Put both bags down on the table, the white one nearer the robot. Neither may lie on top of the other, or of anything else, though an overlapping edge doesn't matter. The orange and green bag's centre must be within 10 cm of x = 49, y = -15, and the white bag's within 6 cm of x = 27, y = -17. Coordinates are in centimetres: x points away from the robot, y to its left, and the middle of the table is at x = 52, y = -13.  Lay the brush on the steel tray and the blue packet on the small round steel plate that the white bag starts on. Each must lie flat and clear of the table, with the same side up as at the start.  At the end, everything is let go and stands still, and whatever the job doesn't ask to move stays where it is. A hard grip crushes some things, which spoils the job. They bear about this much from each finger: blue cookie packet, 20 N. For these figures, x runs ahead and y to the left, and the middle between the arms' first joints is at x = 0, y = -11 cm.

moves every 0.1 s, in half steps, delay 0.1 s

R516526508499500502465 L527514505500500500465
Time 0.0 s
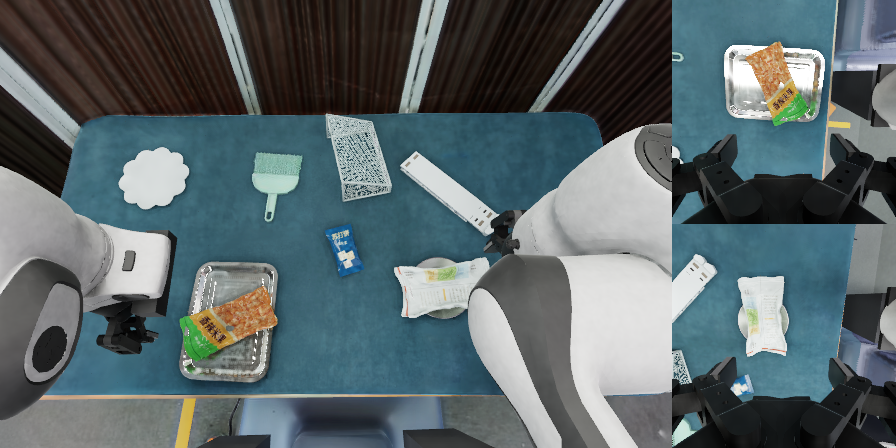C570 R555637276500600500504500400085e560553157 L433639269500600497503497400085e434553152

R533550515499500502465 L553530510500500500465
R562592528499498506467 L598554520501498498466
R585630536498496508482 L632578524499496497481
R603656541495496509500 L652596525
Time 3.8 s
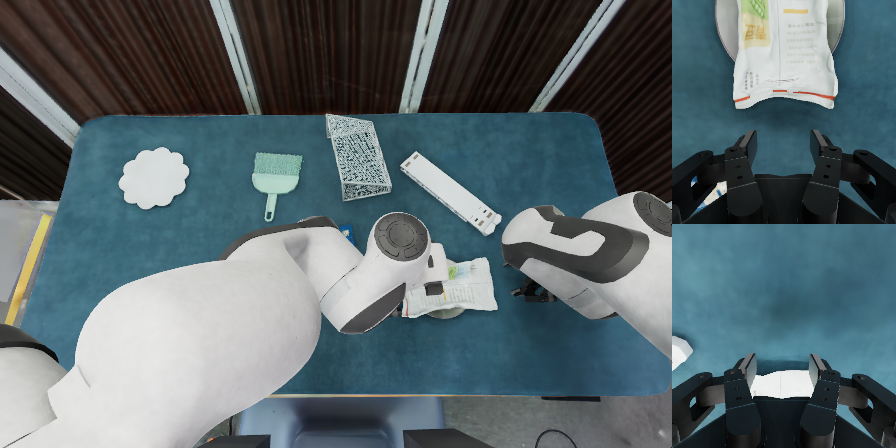C570 R589699292485599498509500400050e565551223 L523699286506600501509500400050e456559229

R496534498 L496538498
R498546499 L496546498
R496548498 L501544498
R494546499 L504538500
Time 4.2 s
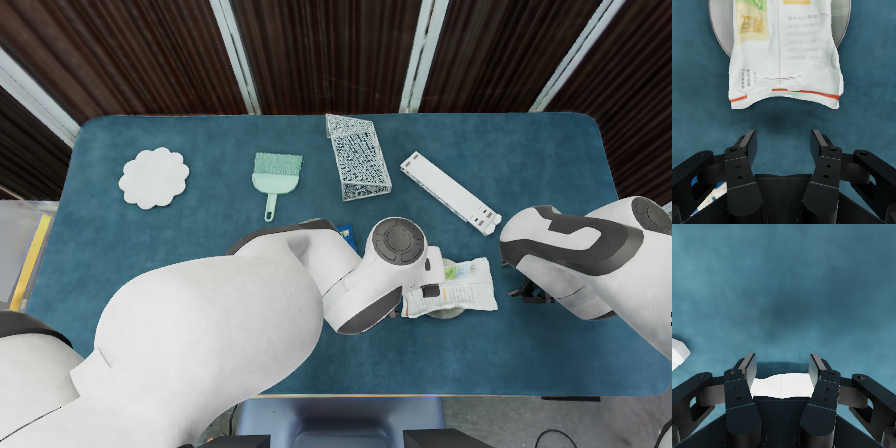C570 R589702291484599499508500400050e565552225 L523705286506600501509500400050e457561231

R492538503 L509528500
R491528504 L512520504
R490520506 L513512505
R490516506 L513508505
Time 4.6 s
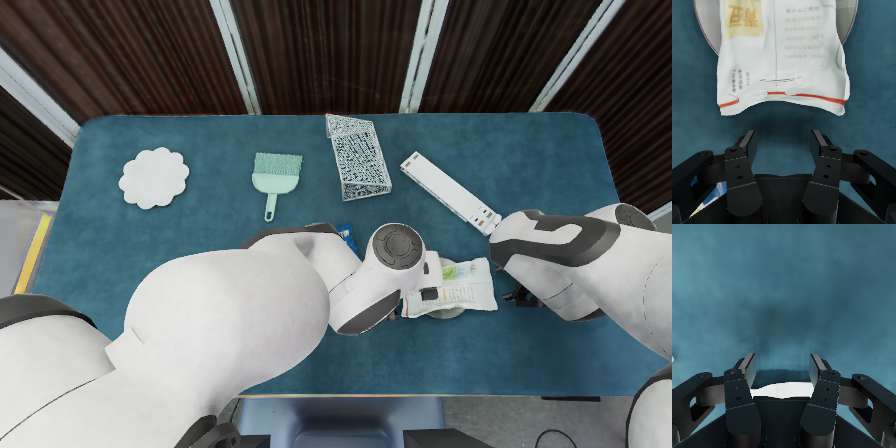C570 R587707291485599498509499400050e565554229 L524709286506600500509500400050e459564234

R488514505 L516506504
R485512503 L516504504
R483510502 L518502505
R481508501 L518502505
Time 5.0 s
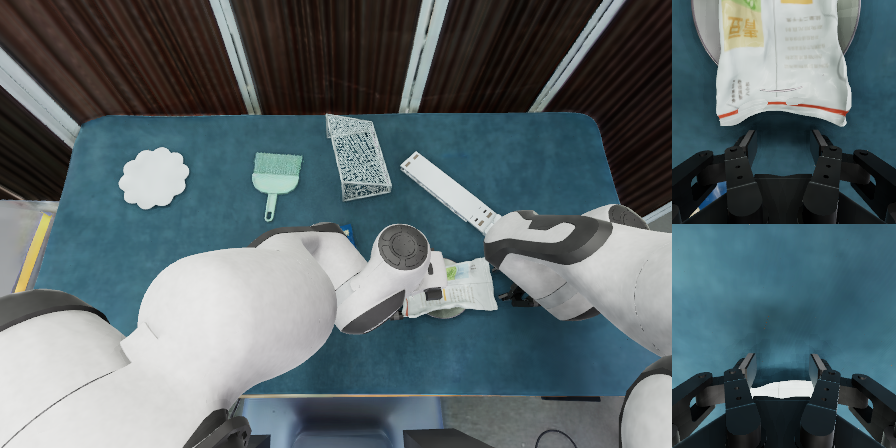C570 R586707291485599498509500400050e564554230 L526709286506600501509500400050e460565235

R487508500 L512500504
R489508499 L505500503
R494508499
R494508499
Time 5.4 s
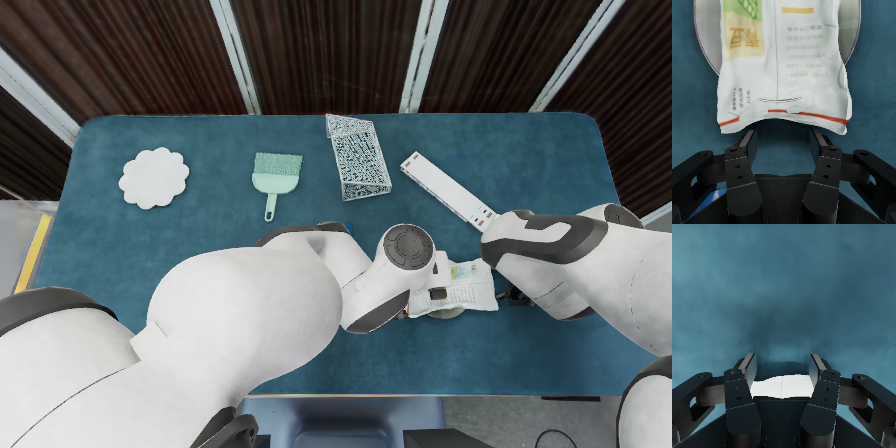C570 R585708292485599498509500400050e564554230 L528709286506600501509500400050e461565235

R494508499
R495506497
R495506497
R496504495
R496502495
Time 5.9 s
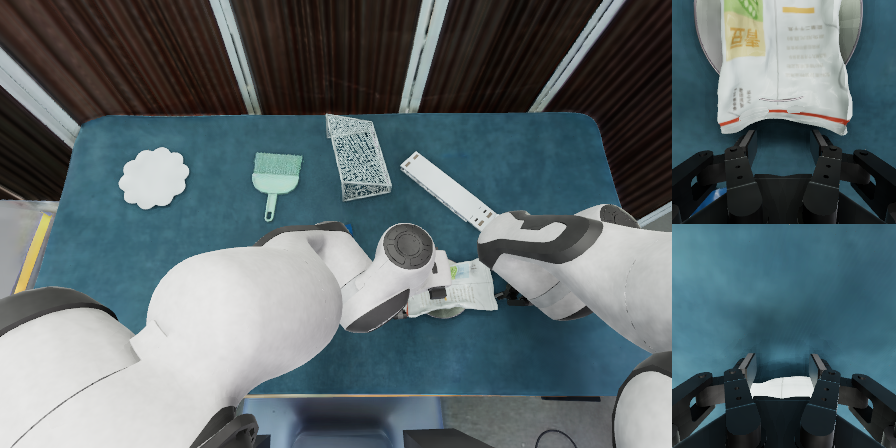C570 R584708292485599499509500400050e564555231 L527710286506600501509500400050e461565235

R498500495
R498500495
R498498495
R499498497
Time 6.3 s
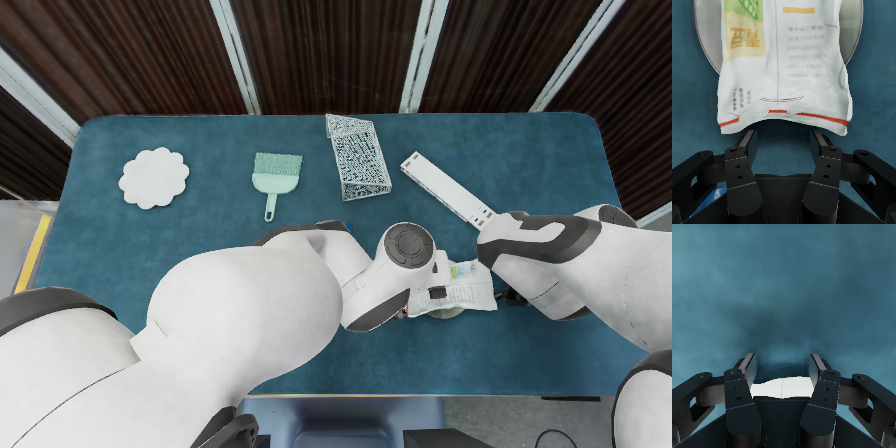C570 R584709292485599498509500400050e564555231 L527709286506600501509500400050e461565235

R499498497
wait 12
R496498498 L504500500
R496498498 L504500500
R496498498
R496498498
R496498498
R496498498
R496498498
R496498498
R488498498 L520500501
R488498498 L521500502
R488470498 L523472503
R487442500 L523444503
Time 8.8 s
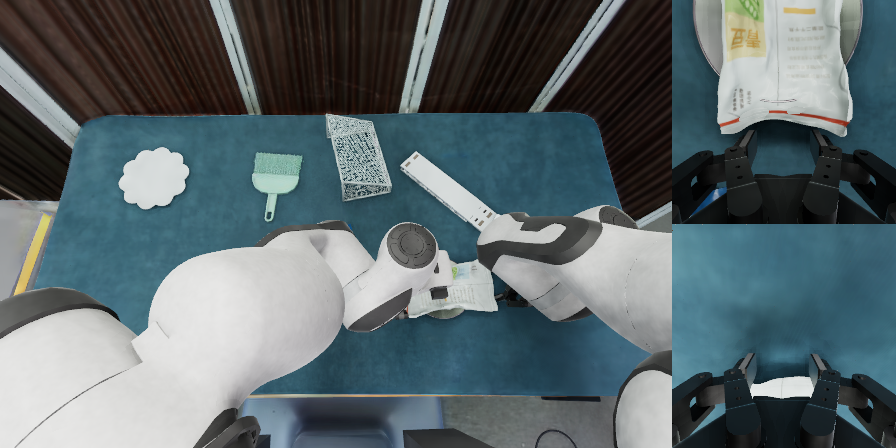C570 R584709291486599498509499400050e564554229 L528709286505600500509500400050e461565234

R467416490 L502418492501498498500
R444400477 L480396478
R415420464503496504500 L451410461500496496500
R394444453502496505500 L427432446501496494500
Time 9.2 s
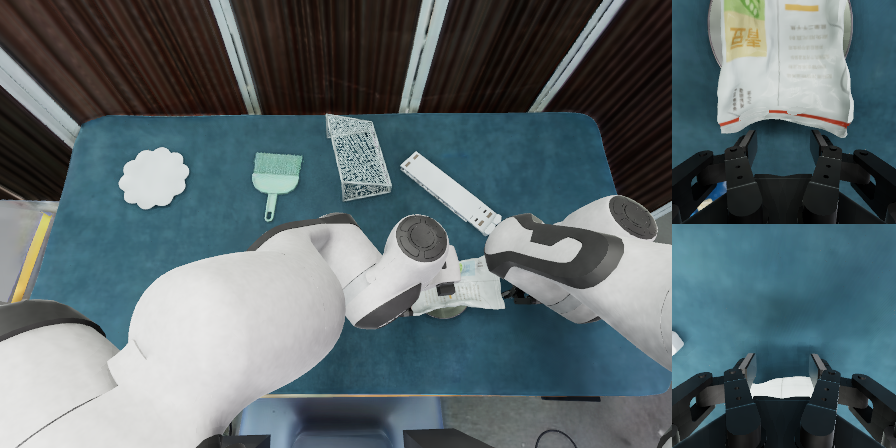C570 R584699291487599498508499400050e564551222 L528702286503600500510500400050e460562231

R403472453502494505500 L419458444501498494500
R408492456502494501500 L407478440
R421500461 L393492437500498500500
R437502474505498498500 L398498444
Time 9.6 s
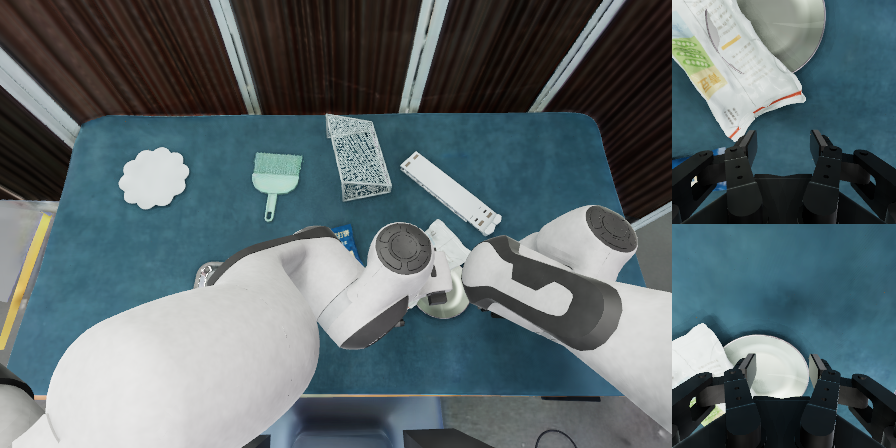C570 R568694282484599496511497401050e562547209 L522695280506600501512500401050e455555223

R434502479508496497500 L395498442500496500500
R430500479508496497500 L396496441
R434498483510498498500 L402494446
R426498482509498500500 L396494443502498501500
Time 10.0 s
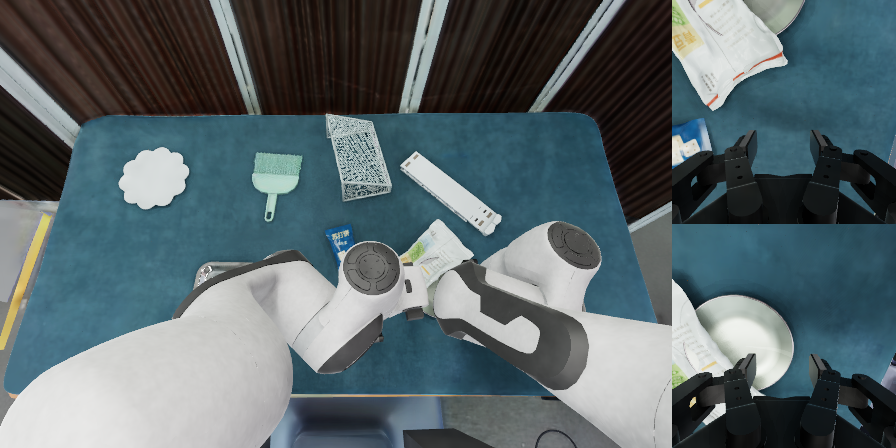C570 R557696276485599494514496401050e561546205 L512696273506600500514499401050e452552217

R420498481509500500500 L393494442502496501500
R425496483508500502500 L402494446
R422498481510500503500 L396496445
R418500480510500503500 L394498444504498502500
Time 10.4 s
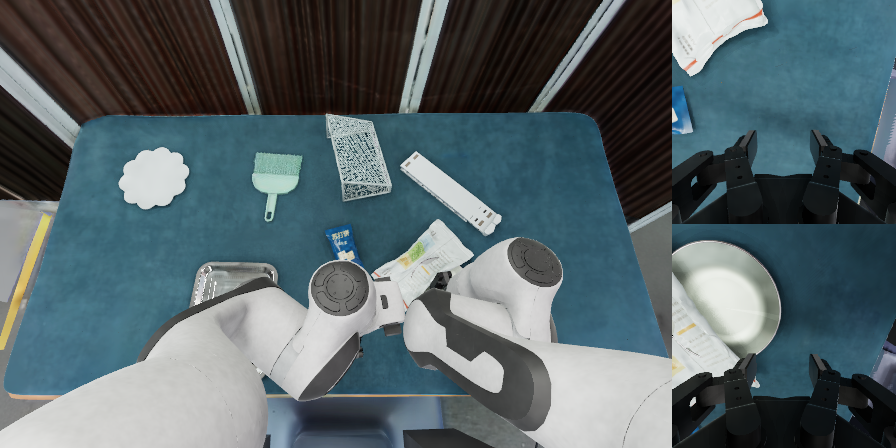C570 R545696270486599493516495401050e559545202 L503697267507600499515498401050e449549210

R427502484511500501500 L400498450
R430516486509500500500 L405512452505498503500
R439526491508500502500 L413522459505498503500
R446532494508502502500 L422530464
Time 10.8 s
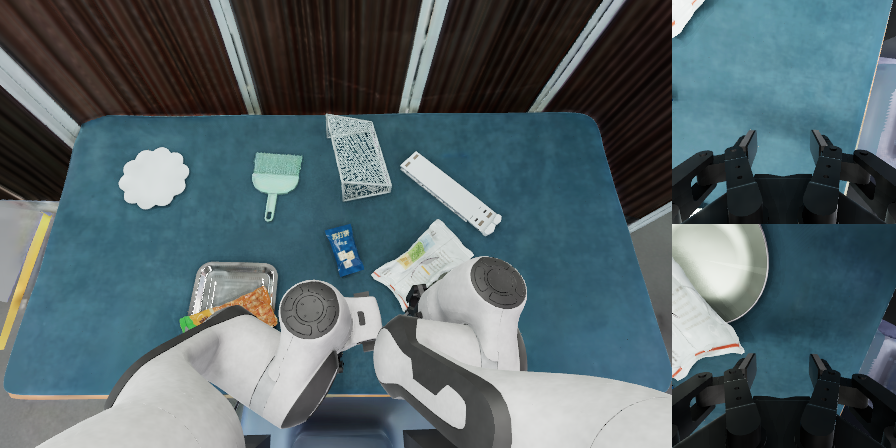C570 R533697265486599494518496402050e556545200 L495698261507600499517498401050e448547204

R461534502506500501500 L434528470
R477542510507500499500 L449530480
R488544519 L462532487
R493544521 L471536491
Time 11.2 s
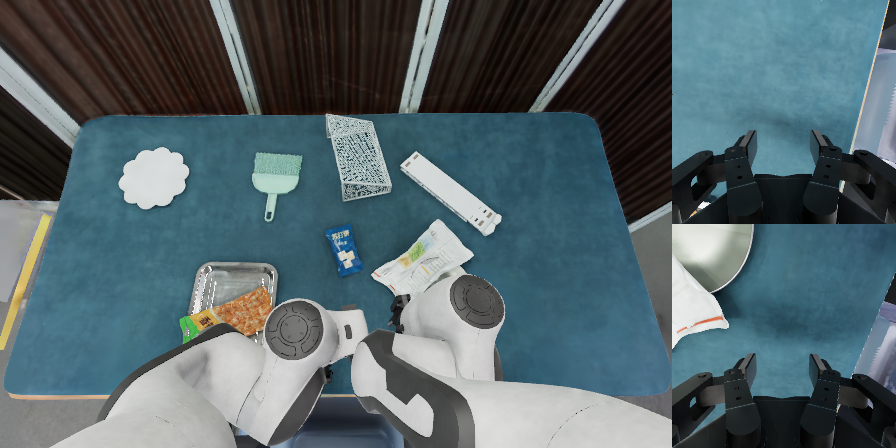C570 R527700261484599495516498401050e554546202 L491701258506600501517500401050e448548204

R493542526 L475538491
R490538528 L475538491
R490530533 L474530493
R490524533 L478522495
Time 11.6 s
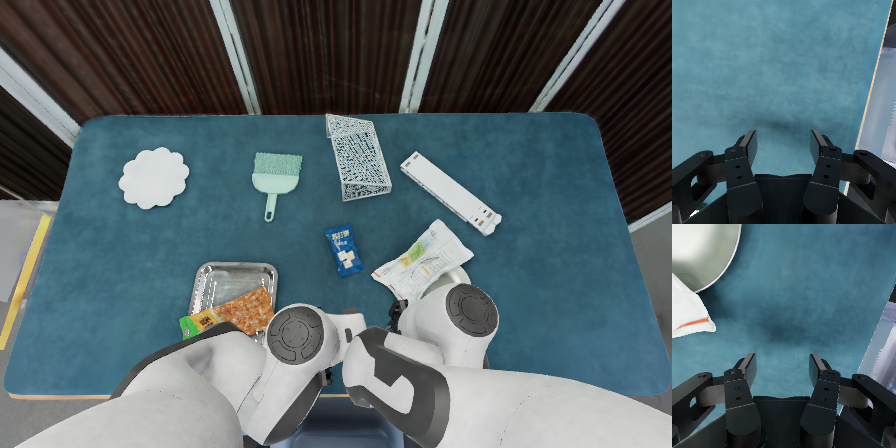C570 R526704260484599495516498401050e550547207 L491705257506600502516501401050e448549209

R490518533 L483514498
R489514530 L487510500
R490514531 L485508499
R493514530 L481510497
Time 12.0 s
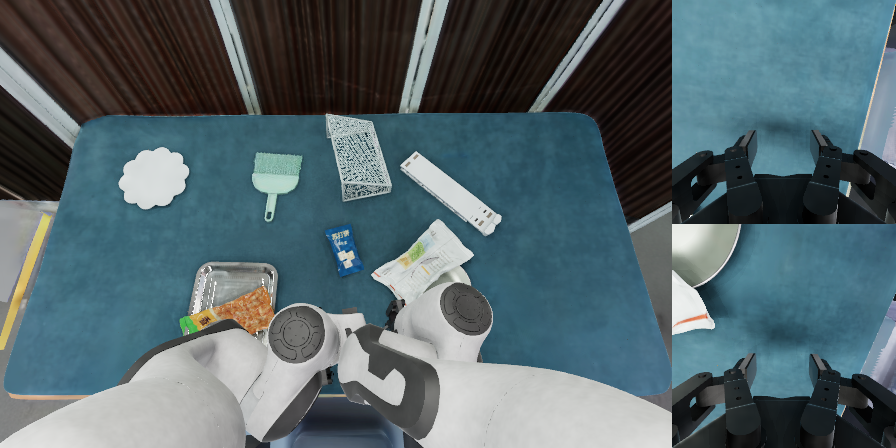C570 R525705260484599495517498401050e549547209 L491705258506600502516501401050e449549210

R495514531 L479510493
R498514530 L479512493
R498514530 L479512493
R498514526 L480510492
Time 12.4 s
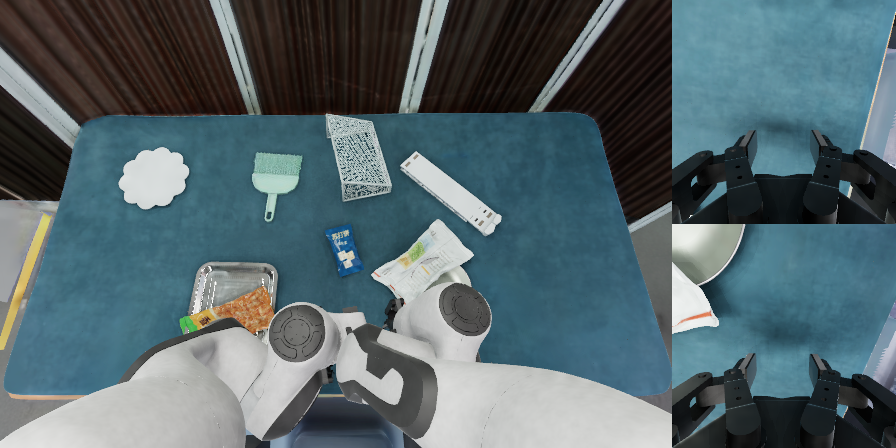C570 R524705261484599497516499401050e549547209 L491705258506600502517501401050e449549211

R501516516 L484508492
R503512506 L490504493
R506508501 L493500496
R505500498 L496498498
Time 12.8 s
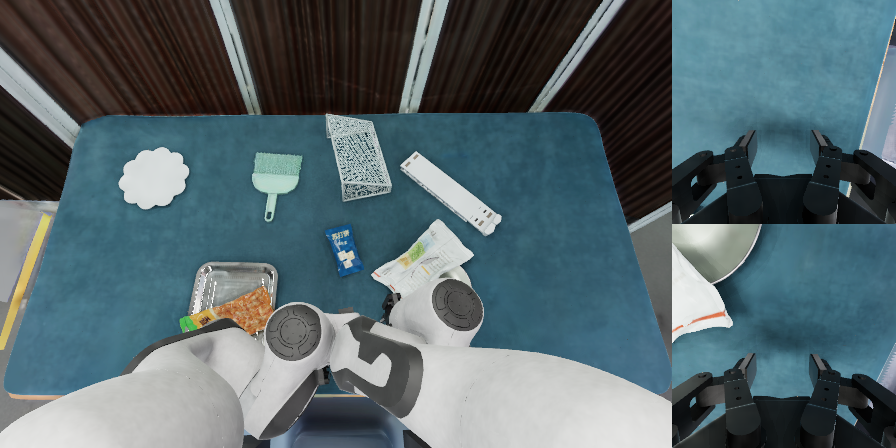C570 R524707264486599497517500401050e547549213 L489707257506600500517499402050e449550212

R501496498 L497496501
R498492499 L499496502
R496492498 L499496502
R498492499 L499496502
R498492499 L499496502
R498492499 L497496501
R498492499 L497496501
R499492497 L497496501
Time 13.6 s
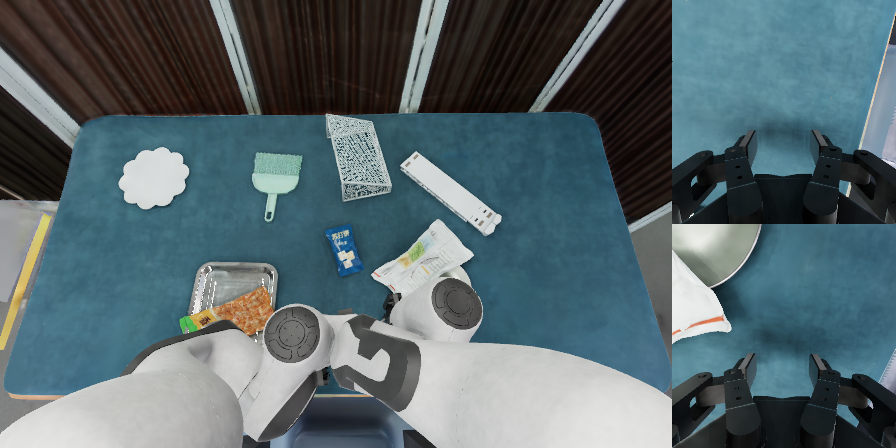C570 R524707264486599498517500401050e546549214 L489707257506600501517500402050e449550212

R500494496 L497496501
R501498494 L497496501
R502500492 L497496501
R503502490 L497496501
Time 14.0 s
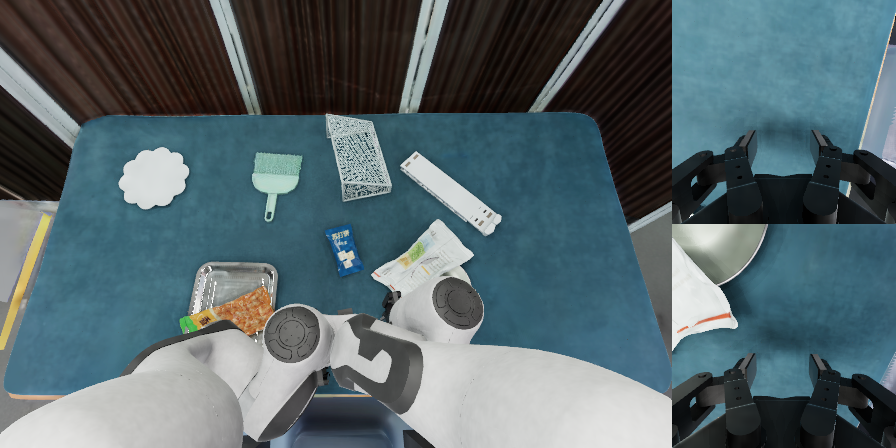C570 R524706265485599498517501401050e547549213 L489707257506600501517500402050e449550212

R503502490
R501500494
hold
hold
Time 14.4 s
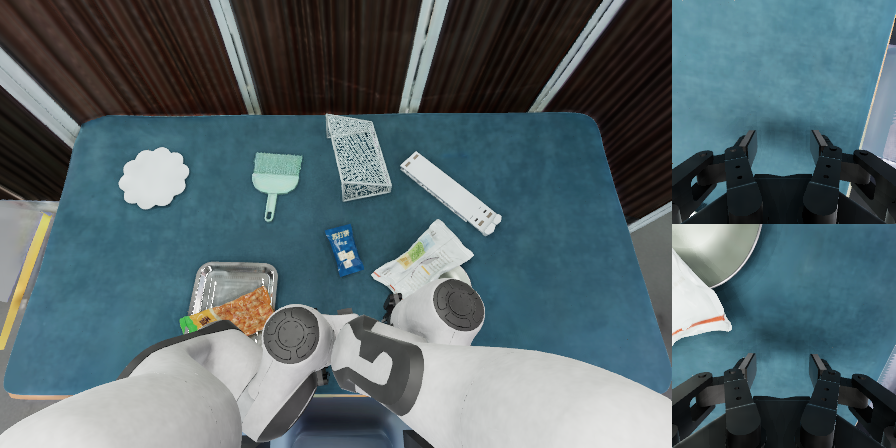C570 R524707264486599498517500401050e547548213 L489706257506600501517500401050e449549211

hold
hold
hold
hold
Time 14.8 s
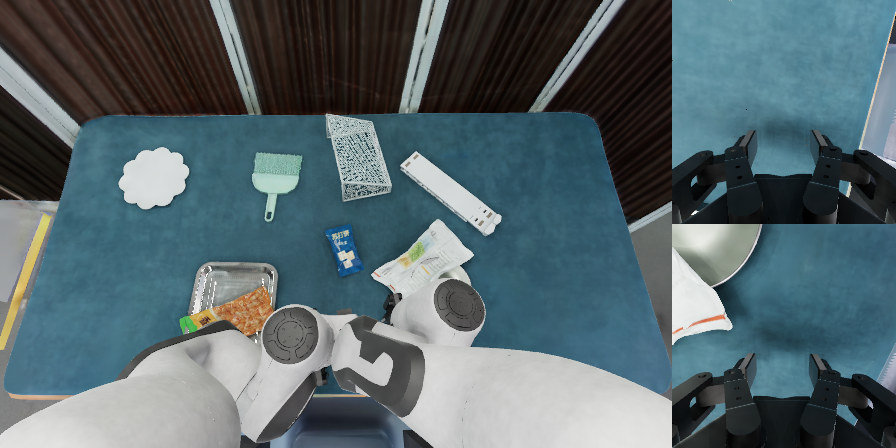C570 R524706264485599498517500401050e547548212 L489706257506600501517500401050e448549211

hold
R504470500498496499500 L498480499500494500500
R509438500498492499500 L496458500500490500500
R534406529500486500500 L503440508500484500500
R562382558503482504500 L511430517502482501500
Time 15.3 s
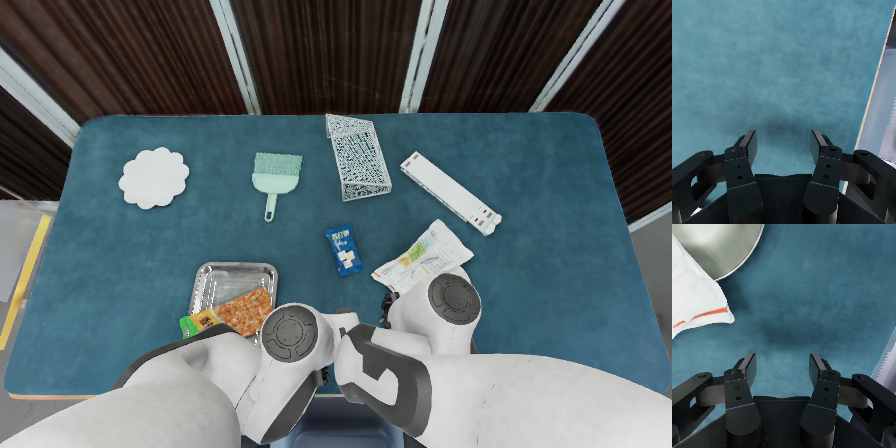C570 R523702264487599495521497402050e551547207 L488703257506600500521499402050e448548207

R596404598504478505500 L528440528503480499500
R615434626504474502500 L545454539503476499500
R621472645502468501500 L560476545499472497500
R621502656499464497500 L568494547496470498500
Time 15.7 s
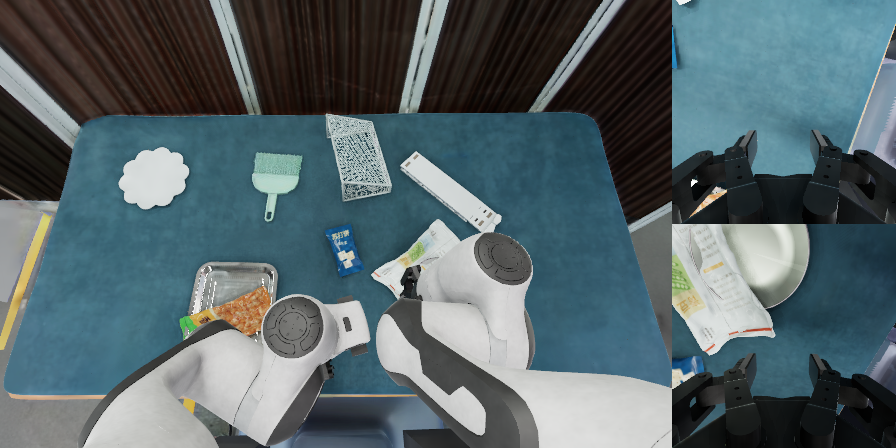C570 R536687277484599497532502405050e560545199 L492695261505600504530502405050e446546199

R620520663496462495500 L571508551496470498500
R622534668493460492500 L575520551495468497500
R624540669493462492500 L577528552493470496500
R625542670493464492500 L579532553492470498500
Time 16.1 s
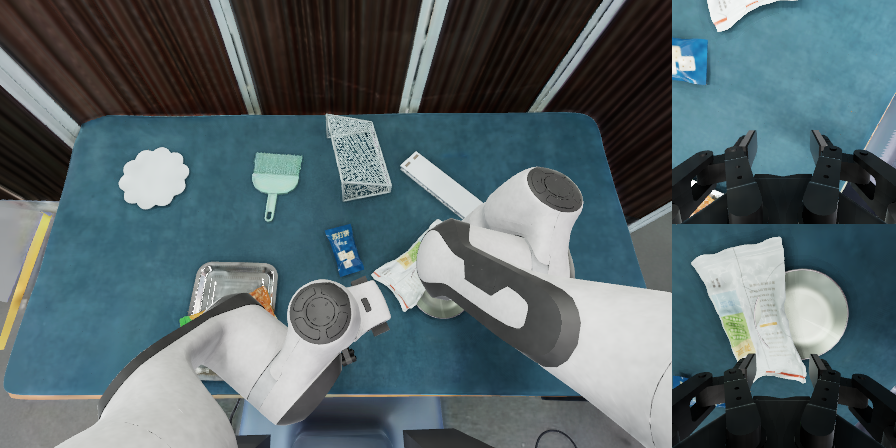C570 R550685295484599496545504411050e560547209 L498693266504600506541504409050e447547202

R616552654493468492500 L578534554492470498500
R605560636494472495500 L578534554492472498500
R576572596494478495500 L579534553492474498500
R549580562496484495500 L580534551494476499500
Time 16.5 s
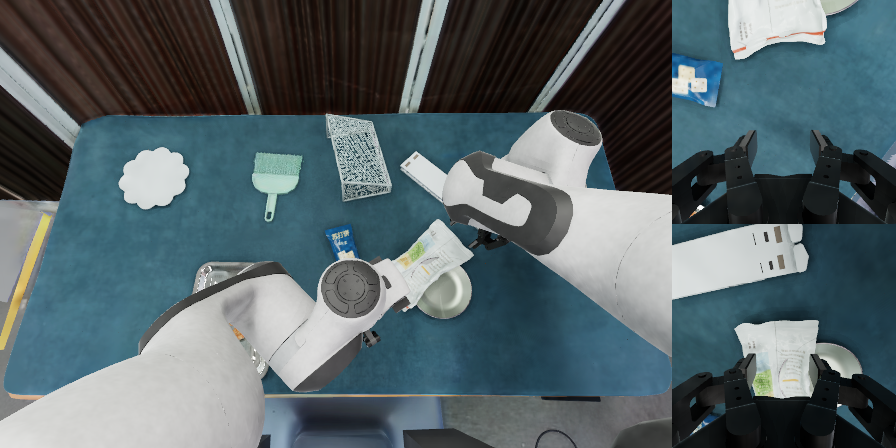C570 R565689316487599493558502418050e558553228 L508694274505600505554502416050e449550213

R529568535495488497500 L572532547494480499500
R515548524496492498500 L567532544496484500500
R513530523500494500500 L549530532496488500500
R513520523 L532528521497492501500
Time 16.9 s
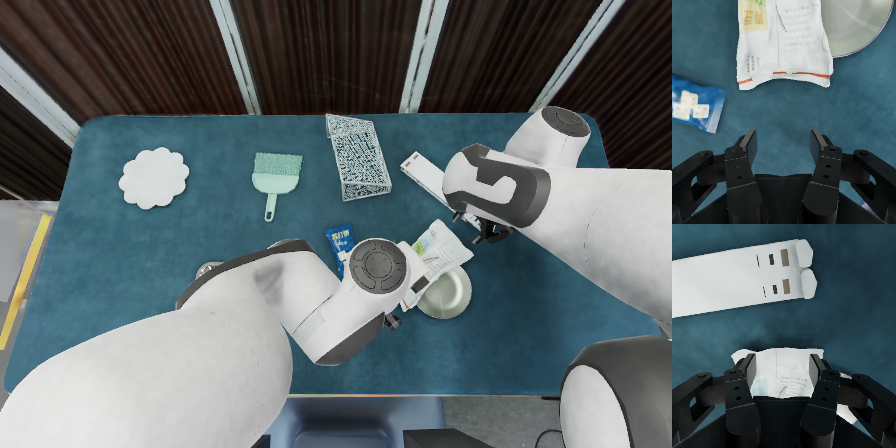C570 R567695318488599489560498420050e558557235 L515695279505600505560500420050e452553219

R516518522 L520526513497494501500
R516518522 L513524509
R515520519 L514522507
R510520515 L514520507
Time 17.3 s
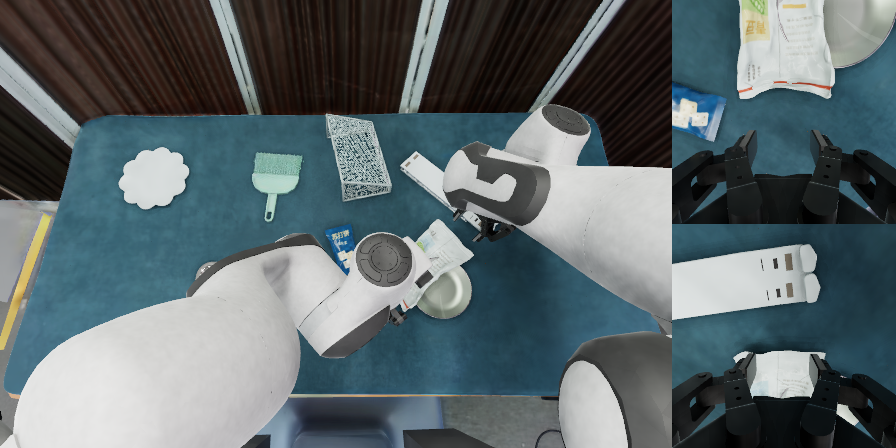C570 R568695319488599490561499421050e558558236 L517696280505600504561500421050e453554221

R506516510 L515520506
R501510507 L512516504
R496500503 L507510504
R496494500 L503502504
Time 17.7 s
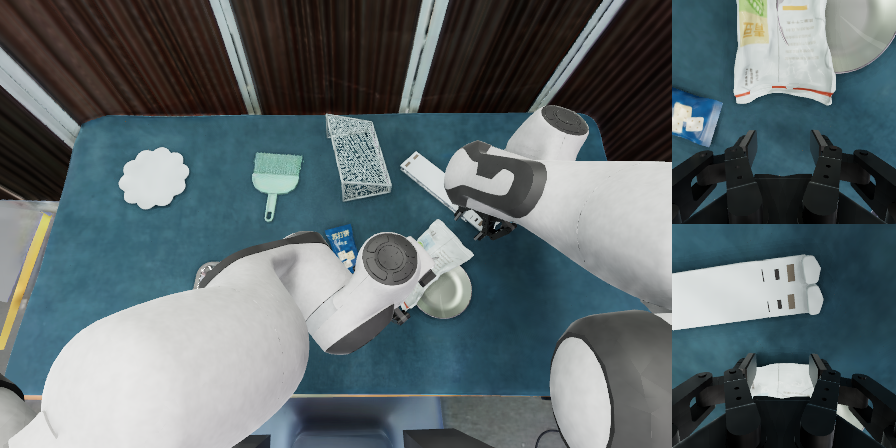C570 R569698321488599489562499421050e559560239 L519699281505600503562499422050e454556224

R496492498 L499496502
R499492497 L497494501
R500492496 L496494498
R500492496 L496494498
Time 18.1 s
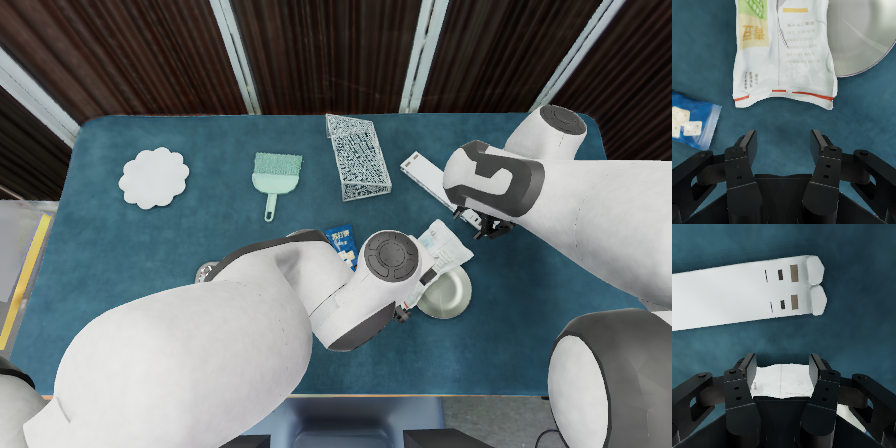C570 R569698321488599490562499421050e558560239 L519699281505600503563499422050e455556225

R500492496 L496494498
R500494496 L496494498
R499494493 L496494498
R499498493 L496494498
R500500491 L496494498
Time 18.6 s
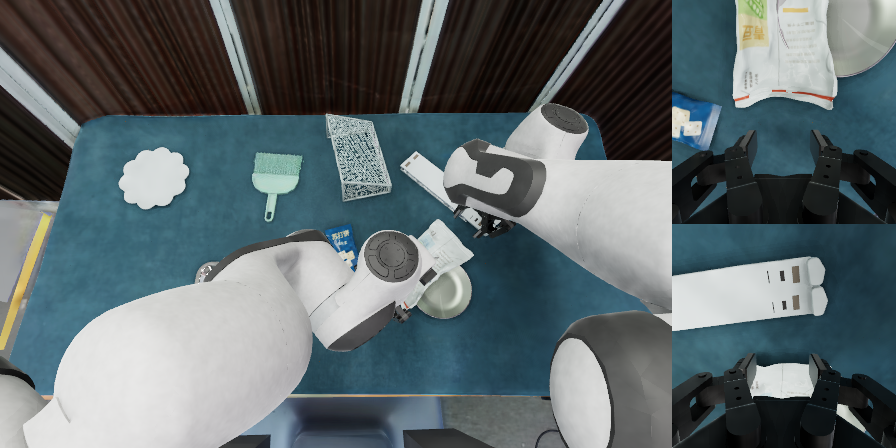C570 R569697322488599490562500421050e559559239 L519699282505600503562499422050e455556225

R500500491 L496494498
R500500491 L495496497
R501500494 L496498495
R500500496 L496500495
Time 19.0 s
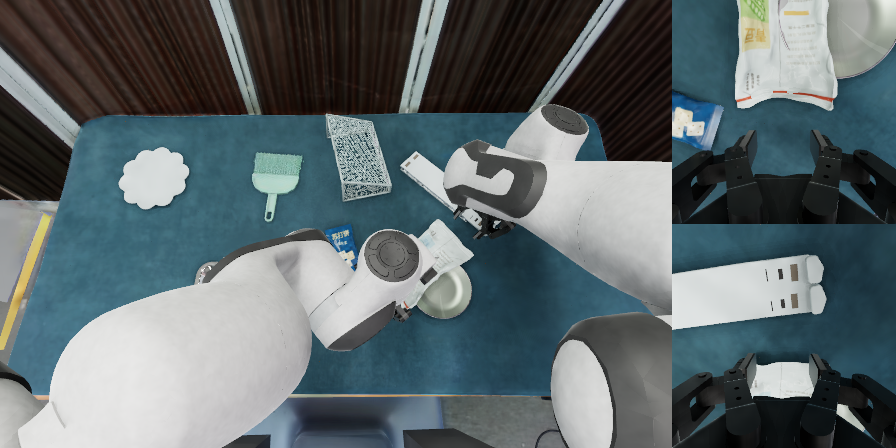C570 R569697321488599490562499421050e559559239 L519698282505600504562500422050e455556224

L496502495
L497502496
hold
hold
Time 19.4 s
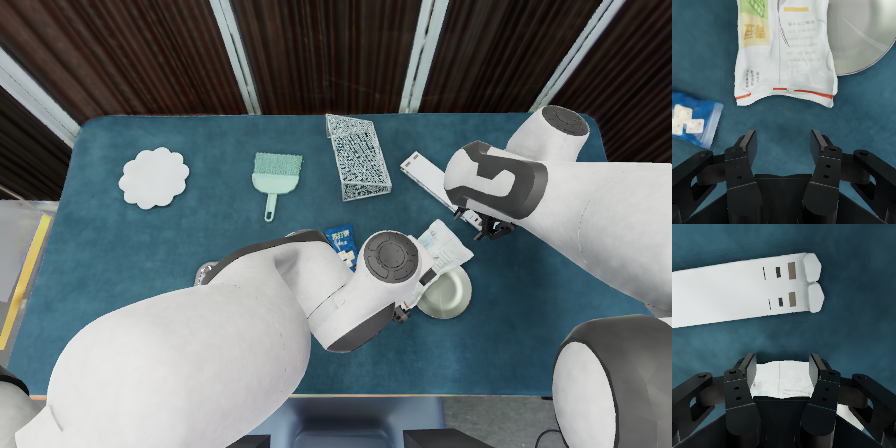C570 R569697321488599490562499421050e559559238 L519698281505600503562500422050e455556224

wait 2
R500516500 L499516502
R502532501 L496532503500502500500
R502546501 L498544504
R502556505 L504554505
R501558507 L512558507
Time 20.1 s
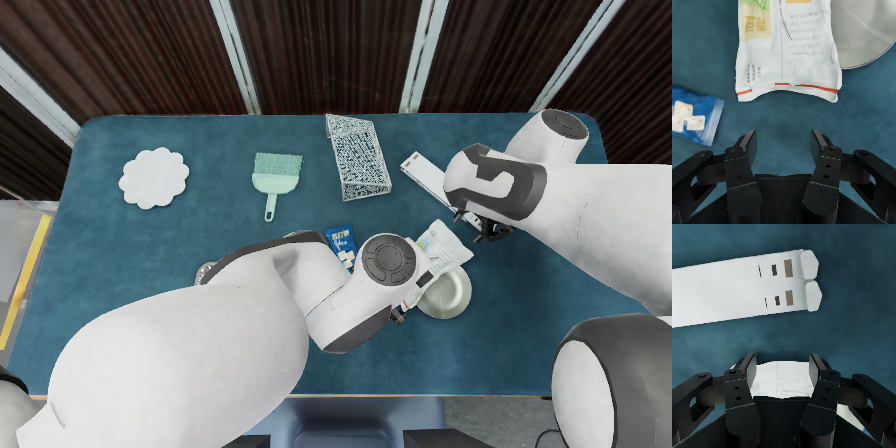C570 R569699320488599490561499421050e559559239 L517700281503600504562501421050e455556224

R499556511 L517558507
R496548512 L520552508
R496540512 L522544514
R494534511 L526536518
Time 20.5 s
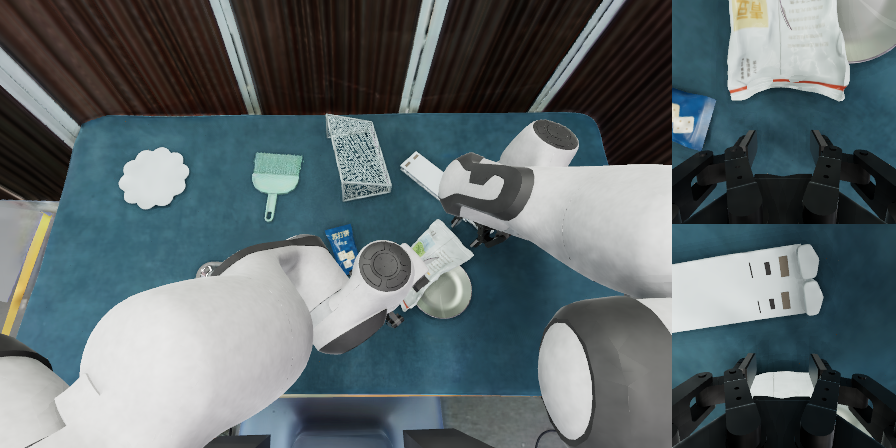C570 R569704319489599489560498420050e558562242 L516705280504600503561501421050e456558227

R494528511 L528530524
R493526510 L532528526
R490524506 L532526526
R489522503 L532526526
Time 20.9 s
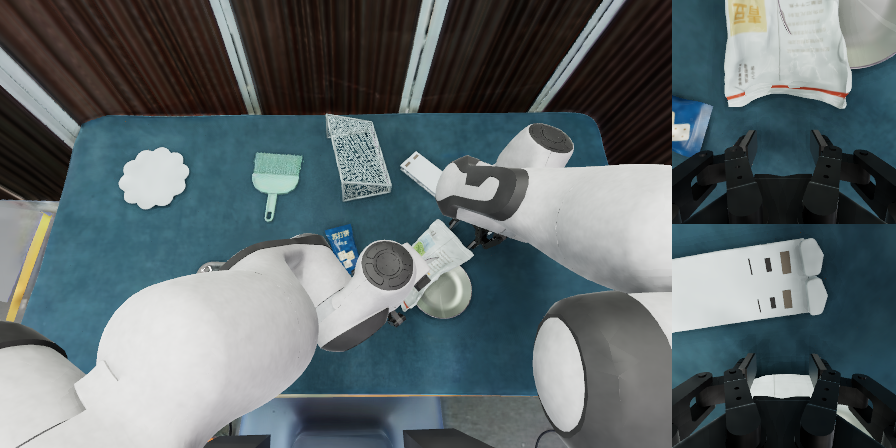C570 R568706319488599489560498420050e558562243 L518707281504600504561500421050e458560229

R487520500 L530526525
R490520502 L526524520
R491518504 L520524517
R493516505 L517524516
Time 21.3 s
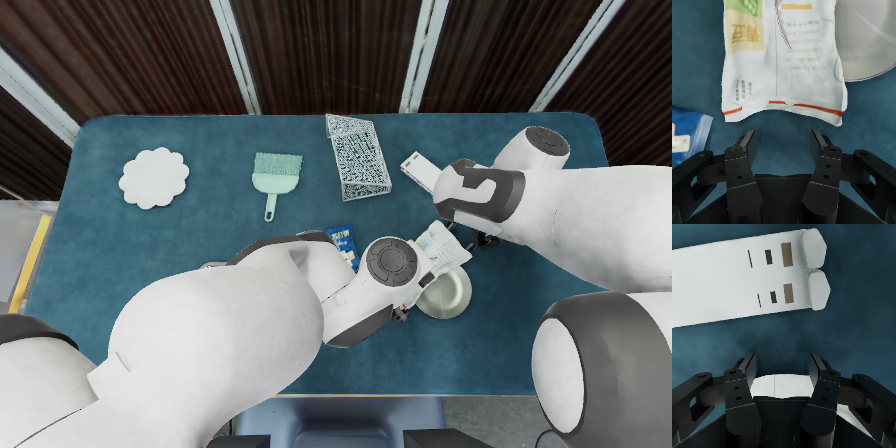C570 R567707318488599489561498420050e558562243 L520707283505600504561500421050e458561230

R495514506 L515522515
R495514506 L515522515
R495514506 L514520512
R496514507 L510516507
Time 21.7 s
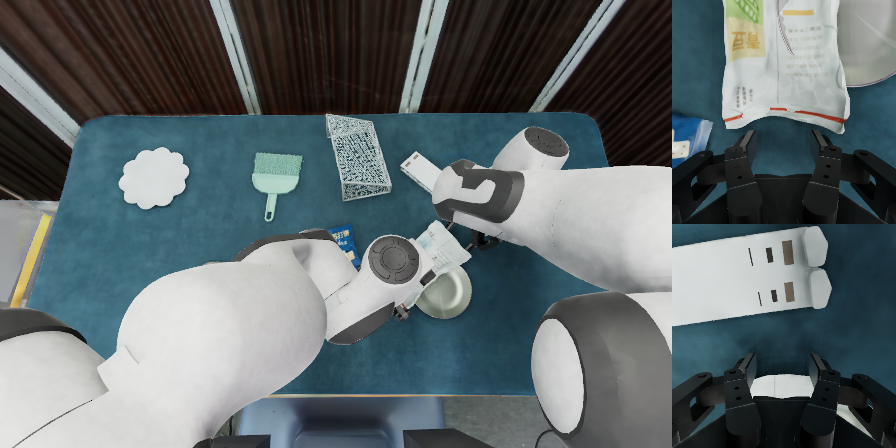C570 R567707318488599490561499421050e558562243 L521708284505600504562500421050e459562231

R496514503 L509510505
R497510501 L507500504
R497508501 L506494505
R496504500 L507494504
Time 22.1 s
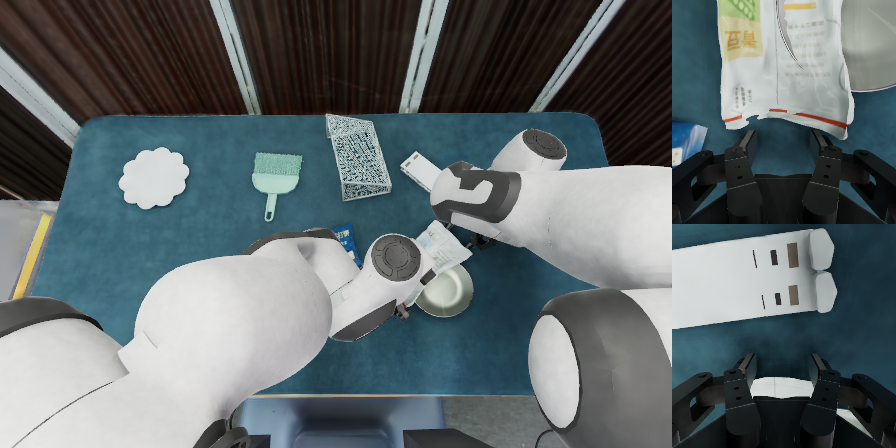C570 R567708319489599491561500421050e558563244 L521711284504600503562500421050e460563233

R496502500 L505494503
R496502500 L505494503
L505494503
L505494503
